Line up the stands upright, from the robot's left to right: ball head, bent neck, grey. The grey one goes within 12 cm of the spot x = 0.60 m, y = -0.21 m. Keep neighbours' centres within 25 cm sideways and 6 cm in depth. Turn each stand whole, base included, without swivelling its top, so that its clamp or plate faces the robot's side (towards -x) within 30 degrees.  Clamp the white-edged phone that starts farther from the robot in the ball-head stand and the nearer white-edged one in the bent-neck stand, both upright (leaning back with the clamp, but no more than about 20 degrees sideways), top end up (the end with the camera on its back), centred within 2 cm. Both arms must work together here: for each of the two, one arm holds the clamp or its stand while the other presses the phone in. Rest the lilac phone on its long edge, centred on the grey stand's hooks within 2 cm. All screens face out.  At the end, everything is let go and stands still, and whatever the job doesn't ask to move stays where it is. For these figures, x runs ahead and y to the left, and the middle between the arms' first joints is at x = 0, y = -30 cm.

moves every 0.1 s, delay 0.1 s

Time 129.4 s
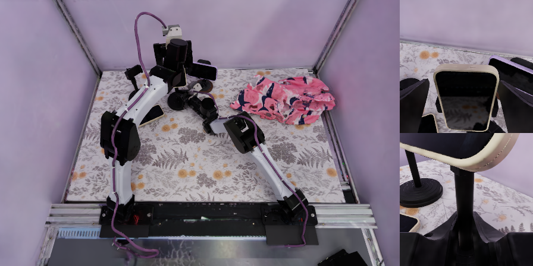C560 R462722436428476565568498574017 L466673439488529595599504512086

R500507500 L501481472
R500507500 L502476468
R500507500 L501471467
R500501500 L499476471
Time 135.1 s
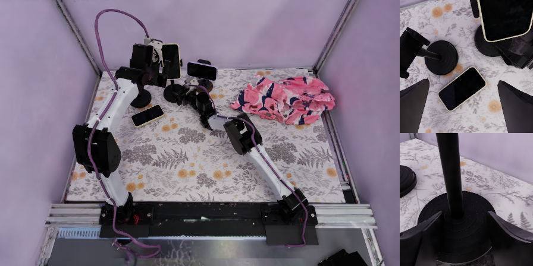C560 R463730447434489574575500566056 L444682421505561579596519479086

R495428498514497508500 L501495487497506501500
R498428494512497505500 L490502485493509504500
R498427494512497506500 L489501485493509504500
R498429495512498506500 L492499488495507503500
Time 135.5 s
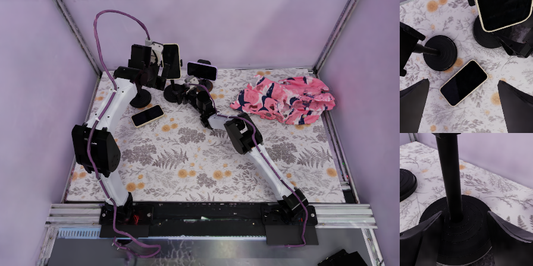C560 R463729446434489574575499566056 L443684419508566575594520472086

R502430494509498504500 L487502489492509504500
R507440489505498500500 L485507488489513507500
R514443484501498497500 L484514489484516509500
R517438483500499496500 L486522491481518510500
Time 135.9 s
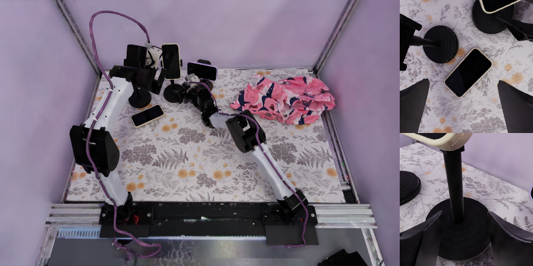C560 R465724444434492574575499566056 L439685416511572569590522463086

R524435482499501497500 L492535491478519510500
R530437481498503497500 L494543488477519510500
R526446484499504499500 L495536487481515508500
R530454486499505499500 L495531489483514507500
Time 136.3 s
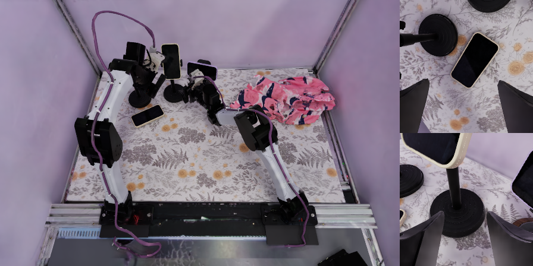C560 R473716437435502576576499565056 L437694415513584553581522445086

R533461486498507498500 L494527492485513506500
R537467485496508497500 L494527494486513506500
R538464486496508498500 L493535492483513507500
R537459487498508499500 L492540490481514508500
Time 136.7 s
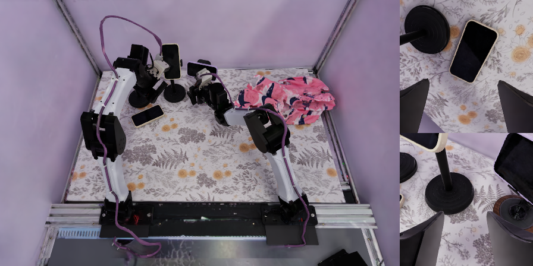C560 R484714432440513579580500560056 L436701414513590541572520433086

R536461485497508499500 L492541491481515508500
R536466484497508498500 L492541489480516508500
R537471483495508498500 L492534489482514507500
R539476482494508498500 L492527490484512506500
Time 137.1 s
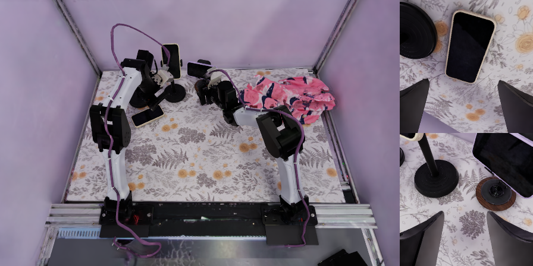C560 R496710426447521582584500554056 L435713413510596525561514422086

R542480481493508498500 L492523489486511506500
R529480487496506499500 L493515490489508505500
R529478487497506500500 L493516490490507505500
R530476487497506500500 L493517491489507505500
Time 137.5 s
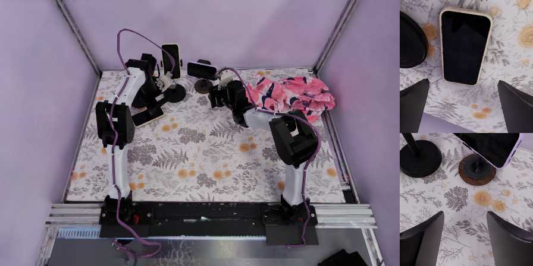C560 R508710421455532584588499547056 L434719412508599515552509415086

R536477483496507499500 L494519491489507505500
R542470486497509500500 L494521491489506505500
R542466487498509500500 L494521489489506505500
R539468487497509500500 L494517490490505505500
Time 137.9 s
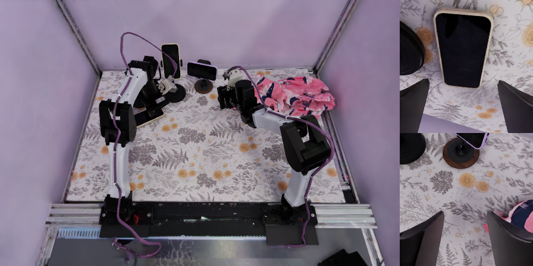C560 R519708416463539584591499541056 L433724412505599509548506412086

R538472485496508499500 L495514491492504504500
R534475484496507499500 L496511492493503503500
R530479484496507499500 L496509491494502502500
R525481486496506499500 L496510491494502502500
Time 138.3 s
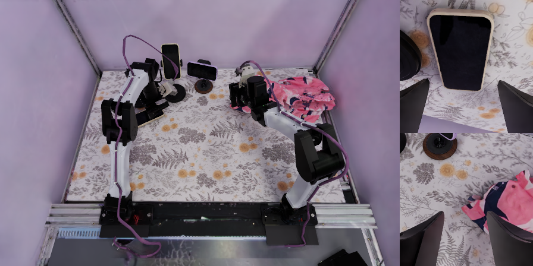C560 R531703413471544585594498533056 L432727412503600506545504411086

R516483490498504500500 L496510491494502502500
R514483492499503500500 L496511490493502502500
R511481494501502501500 L496512490493501502500
R511477495502502501500 L497513490493501502500
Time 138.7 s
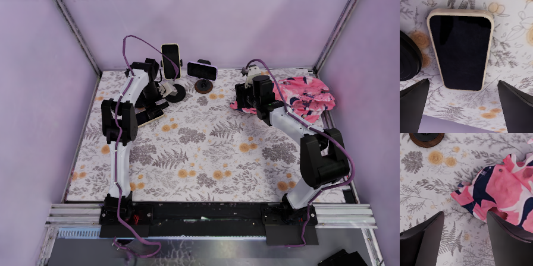C560 R537704409476551583596498529056 L432727412503600506544504410086

R509474496503502501500 L497512490493501502500
R508475496503502501500 L497512490493501502500
R507475497504502501500 L496512490493501502500
R507474499504502501500 L497511490493501502500
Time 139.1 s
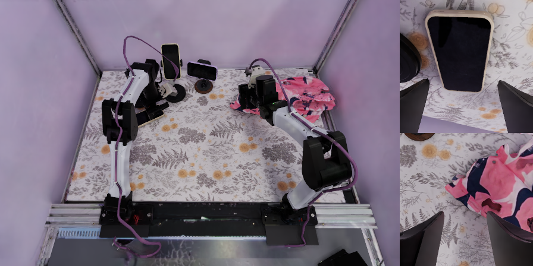C560 R541703407478554582596498527056 L432728412503600505544503410086

R506473500505502501500 L497511490494501502500
R504474501505501501500 L497510490494501502500
R501473502506500502500 L496509490494501502500
R500473503507500502500 L496509490494501502500
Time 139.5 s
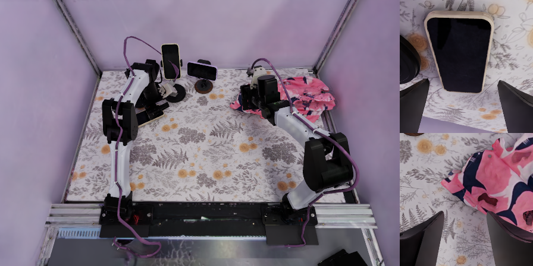C560 R543704406480556581597498525056 L432729412503600505544503410086

R499472504507500502500 L496509490494501502500
R498472504507500502500 L497508491495500502500
R498472504507500502500 L498505492496500501500
R498474505507500502500 L499501495
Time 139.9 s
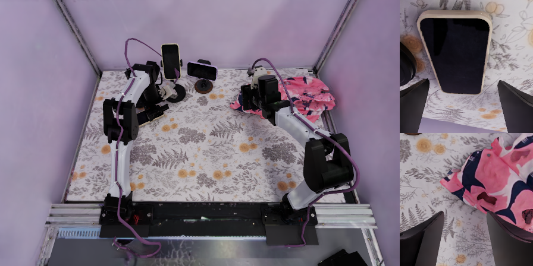C560 R543703406480556581597498525056 L431731411501600502543501410086

R498478505506500502500 L500499498
R498486505504500501500
R498495504
R499500502
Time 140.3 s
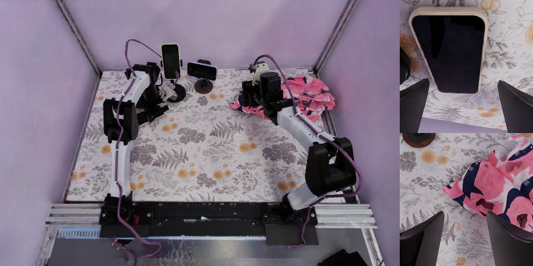C560 R543697406480551584597498525056 L431731410501600500543500410086

R499501502
R499501502
R499501502
R499501502
R499501502
R499501501
R500502501
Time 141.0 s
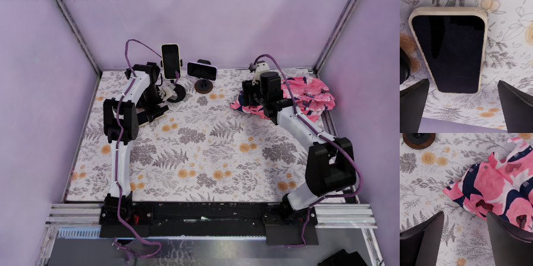C560 R543696407480550584597497525056 L431731410501600500543500410086

R500503501
R500503500
R500503500
R500503500
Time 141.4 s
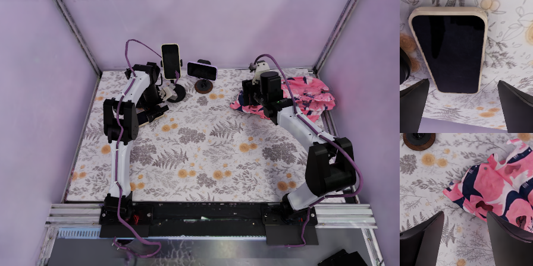C560 R543696407480550584597497525056 L431731410501600500543500410086

R500503500
R500503500
R500502500
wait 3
L499501503
L498503506500498500500
L497505507
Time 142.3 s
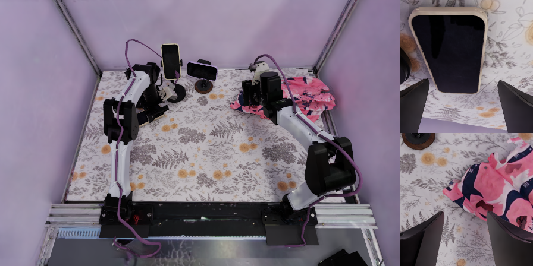C560 R543697407480550584597497525056 L431731410501600500543500410086

L498508508
L496511505499498500500
L496510505
L495509505500497500500
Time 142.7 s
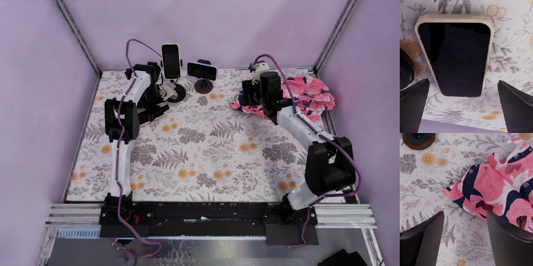C560 R543696407480550584597497525056 L431733411501600500543500410086

L495508506501497500500
L495506505501497500500
L496506505501497500500
L496506504
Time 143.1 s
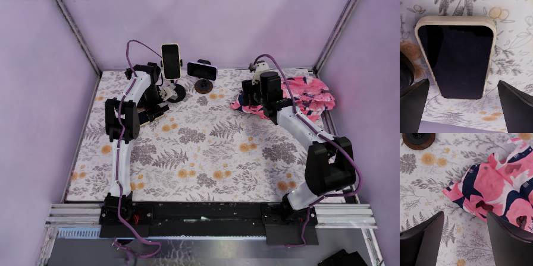C560 R543696407480550584597497525056 L431733412501600500543500410086

L496506503
L496506503
L496505503
L496505502
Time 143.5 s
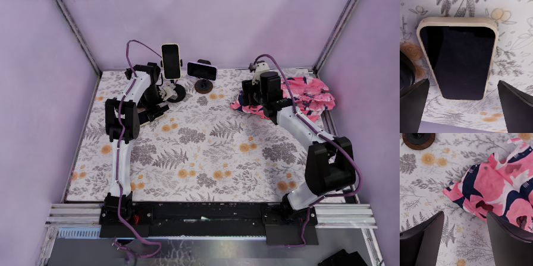C560 R543696407480550584597497525056 L431734412501600500544500410086

L498502502
L500499502
L501497502
L501498501
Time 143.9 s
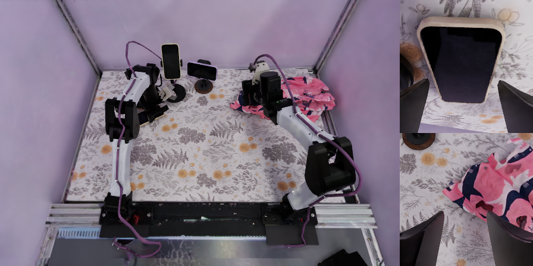C560 R543696407480550584597497525056 L430736412501600500546499411086

L501498501
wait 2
L500500500
L500502500
L499503500
L499505499
L499508498499500500500
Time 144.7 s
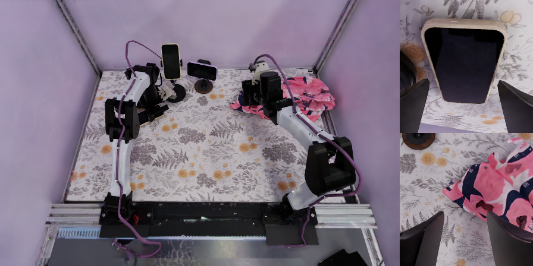C560 R543696407480550584597497525056 L430735413501600501546500411086

L498511497
L498513496
L498514494497500500500
L497514493496500500500
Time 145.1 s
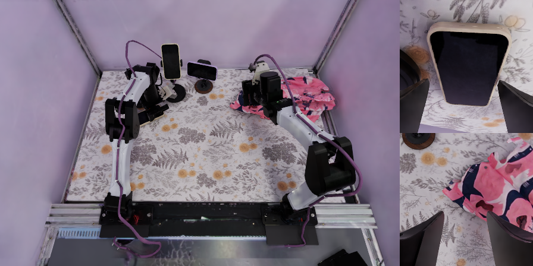C560 R543697407480550584597497525056 L430736414502600503546502411086

L497513493496500500500
L497512493496500500500
L497511493496500500500
L497510493496500500500
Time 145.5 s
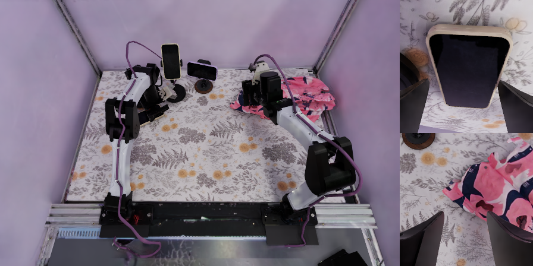C560 R543697407480550584597497525056 L430737414502600503546502411086

L498510493497500500500
L498509493497500500460
L498506495497500500460
L500501499499501500460
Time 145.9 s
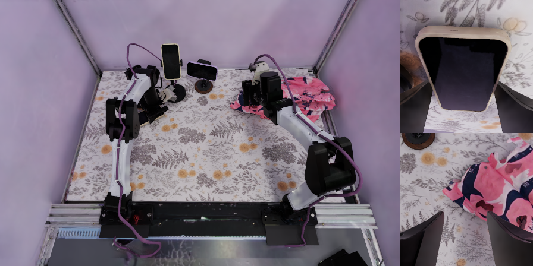C560 R543697407480550584597497525056 L430739413501600500546500411076

L499501499500501500460
L500501500500501500460
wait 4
L502495497
L504489494
L508480491
L512471488
L522464482500500499490
L530457475500498499490
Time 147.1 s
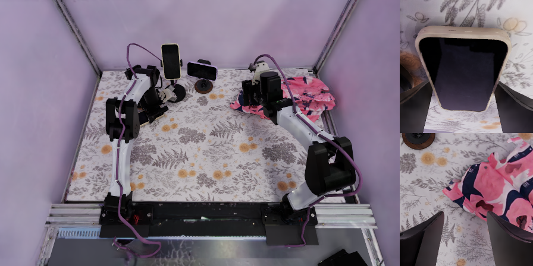C560 R543697407480550584597497525056 L430739412501600500546499411076

L541456472
L548456472503497499490
L545460477504496498490
L543466478504495498490
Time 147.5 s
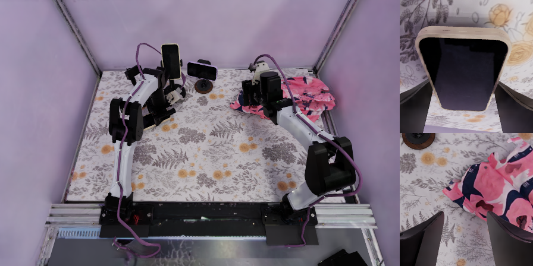C560 R543697407480550584597497525056 L440735405500600497546497411076

L542471478504494498490
L544473476503494499490
L533472482504494498490
L537471483505494498490
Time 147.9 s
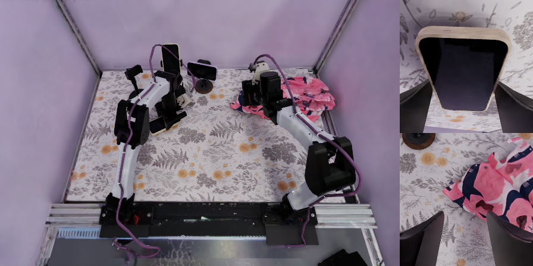C560 R543697407480550584597497525056 L452734399500600495549496413076

L538471481505494498490
L540471480505494498490
L543471479505494498490
L546471477505494497490
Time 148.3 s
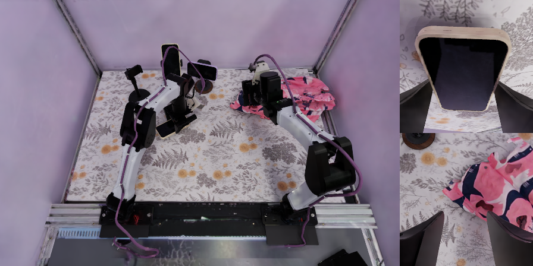C560 R543697407480550584597497525056 L463734394500600495552496415076

L547470477505494497490
L535470484505495497490
L536473485505494497490
L537477486505494497490
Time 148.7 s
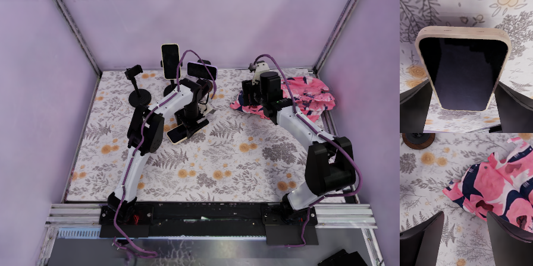C560 R543697407480550584597497525056 L475733386499600496554497416076

L533480487504495497490
L529489488503495498490
L526498488502496498490
L519500492502497499490
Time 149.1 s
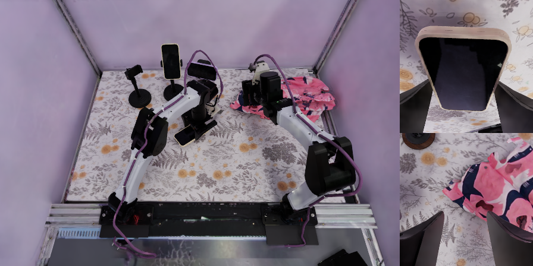C560 R543697407480550584597497525056 L483732383501600499557498418076

L514505496502498498490
L510506498
L507508499
L506507498
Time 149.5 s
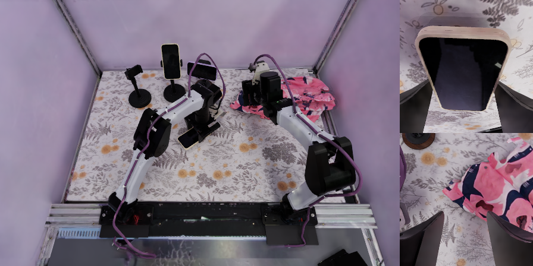C560 R543697407480550584597497525056 L486735382501600499559498419076

L507503499
L506503498
L507503498
L506504498
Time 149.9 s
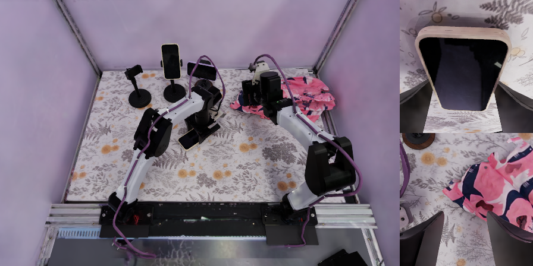C560 R543697407480550584597497525056 L486737382502600499559499419076

L506504498
L506501498
L505500497
L505500497
L505500496
L505500496
L505500497
L505500497
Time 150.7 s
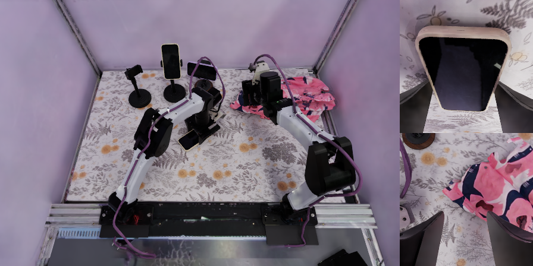C560 R543697407480550584597497525056 L486739382502600500559499419076

L505500497
L505500497500500500514
L505500497500500500512
L505500497500500499511
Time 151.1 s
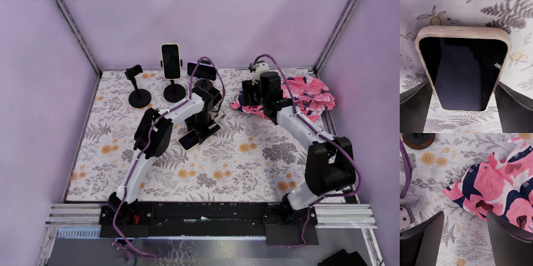C560 R543697407480550584597497525056 L486739382502600500559499420080

L503499498
hold
L499498500
L499498500
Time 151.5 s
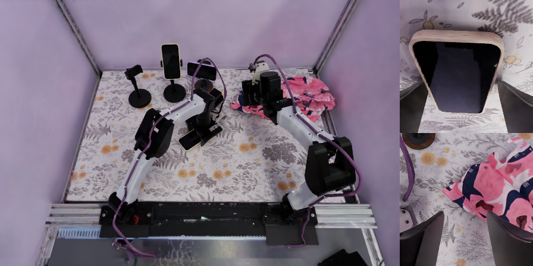C560 R543697407480550584597497525056 L487739381502600500559499419086

L499498500
L500498500
L500493499
L501488499
L501482500
L501475500
L501468500
L500463501
L496462502503500499500
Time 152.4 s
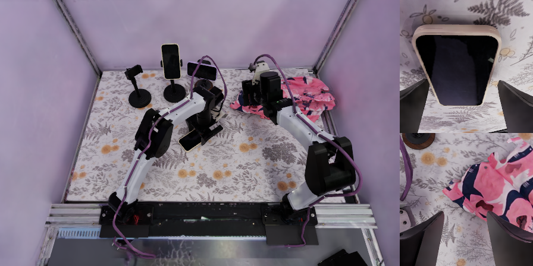C560 R543697407480550584597497525056 L488736381503600499559497419086

L492463504504499499500
L484464508508498497470
L478461515513497494470
L467461523518496489478
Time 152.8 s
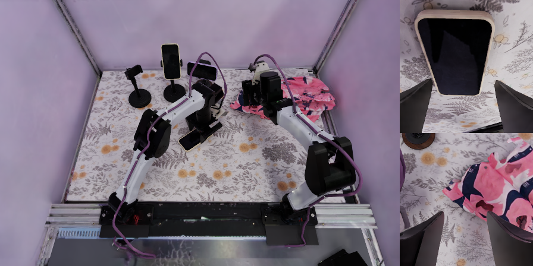C560 R543697407480550584597497525056 L487731380503600498560497420068

L462464532523495486500
L474473531521497488500
L478477536523498488500
L480481537524499487500
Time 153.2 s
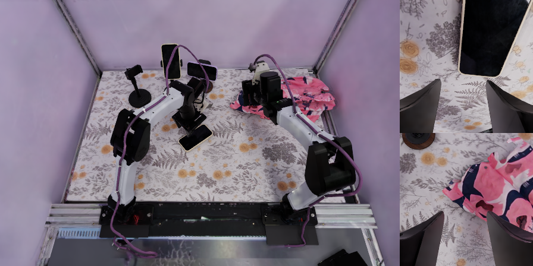C560 R543697407480550584597497525056 L474724383512599511567500425056

L471484536525498486500
L465478541528497484500
L475475541526498487500
L479474542527499487500
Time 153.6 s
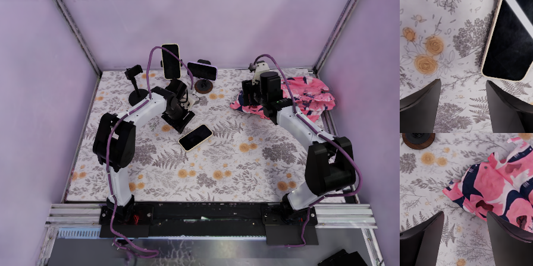C560 R543697407480550584597497525056 L464724388523594525571501430056

L479477541527499487500
L471480539528498486500
L462478543530496485500
L474474540527498488500
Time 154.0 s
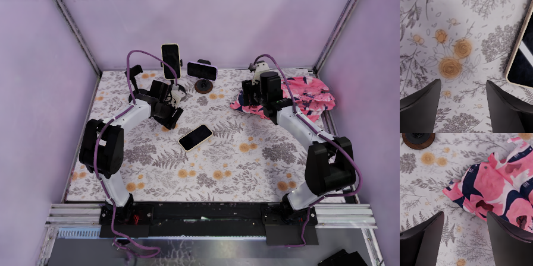C560 R543697407480550584597497525056 L456724394533586540575502434056

L478472541528499489500
L479472541529500488500
L470474540531498487500
L461474542532496486500
